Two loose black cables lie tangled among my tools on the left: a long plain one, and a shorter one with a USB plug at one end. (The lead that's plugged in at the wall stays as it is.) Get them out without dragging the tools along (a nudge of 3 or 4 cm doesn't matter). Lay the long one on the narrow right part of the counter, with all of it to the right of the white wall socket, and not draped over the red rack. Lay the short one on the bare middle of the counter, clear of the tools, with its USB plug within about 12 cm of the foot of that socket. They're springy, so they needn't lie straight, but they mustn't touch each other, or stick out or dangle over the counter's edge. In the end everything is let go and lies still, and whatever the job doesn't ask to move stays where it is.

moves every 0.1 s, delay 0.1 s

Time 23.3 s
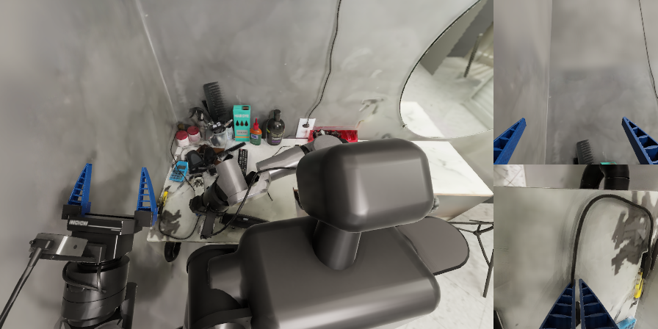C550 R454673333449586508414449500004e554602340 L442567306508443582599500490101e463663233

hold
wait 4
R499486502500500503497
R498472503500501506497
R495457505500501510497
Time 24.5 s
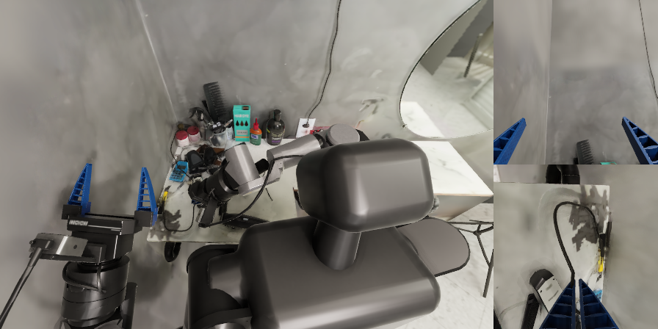C550 R453649336434575511425434503003e563594344 L442567306508443582599500490101e463663233

R498441518501505512497
R499438524502506512497
R500436527502506513497e517493505
R501436530502506513497e516496504
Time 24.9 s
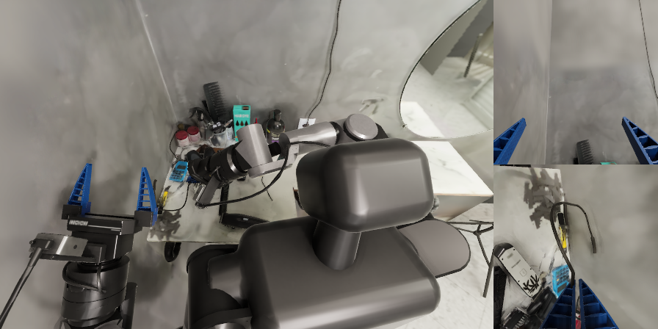C550 R453625346424562518438422506003e570588345 L442567306508443582599500490101e463663233

R501439530501507513497
R500440533501507512497
R500440533502507512497
R499443536502507512497
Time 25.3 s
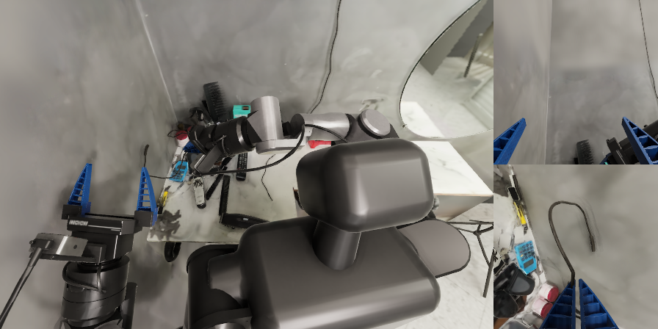C550 R453602358417548527453412510003e574585346 L442567306508443582599500490101e463663233

R499446537502507512497e500497499
R498449540502508511497e496499499
R497453540502508511497
R497455539502507510497
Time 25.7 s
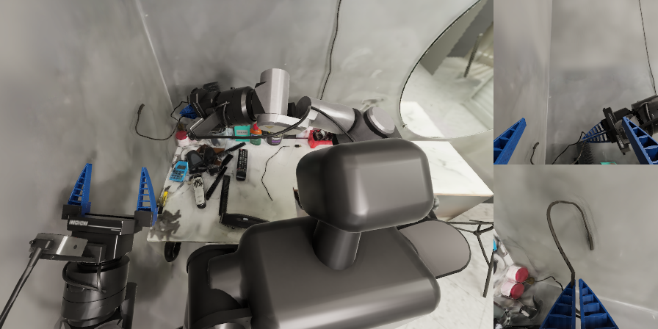C550 R453581375414533538468406511003e574583345 L442567306508443582599500490101e463663233

R497455538502507510497
R498455532502506509497
R499456526502506508497
R500457517502505507497e484492491
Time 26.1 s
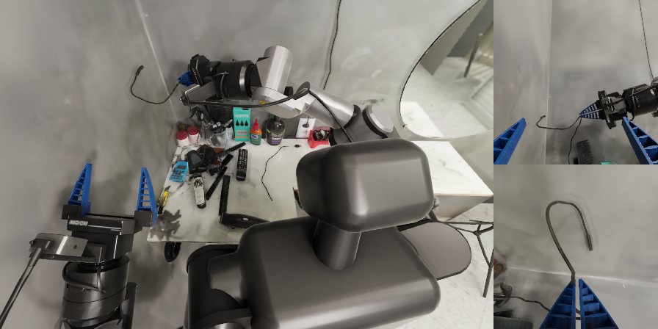C550 R453564389415522547481402511003e570580343 L442567306508443582599500490101e463663233

R501459510503505505497e485492491
R502462503502504504497
R503463500502503504497
R503469499502503503497
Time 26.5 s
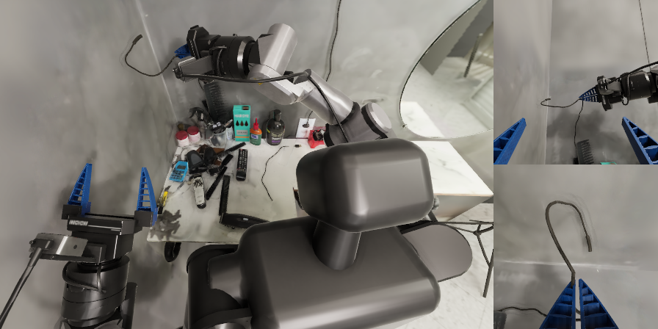C550 R454549393417515553487401508003e565575339 L442567306508443582599500490101e463663233

R502474499502502502497
R500485499
R500494499e496502499
R499499498e497505501
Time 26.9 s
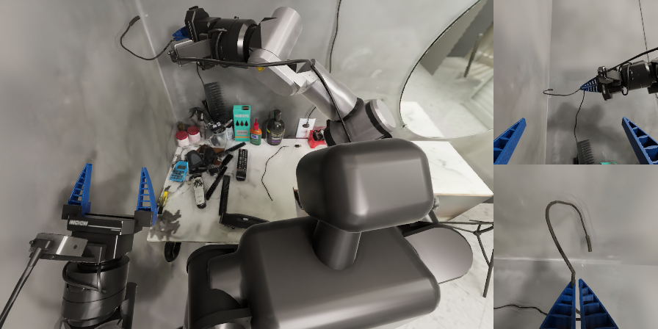C550 R455542393418512555489401506003e564572337 L442567306508443582599500490101e463663233

R499501498
hold
hold
hold
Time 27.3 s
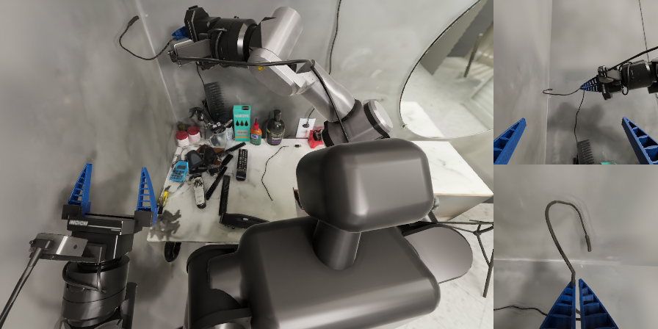C550 R455543392417512555489401506003e563573337 L442567306508443582599500490101e463663233

hold
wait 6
R501495490
R502489481500499501497
R503481471501498502497
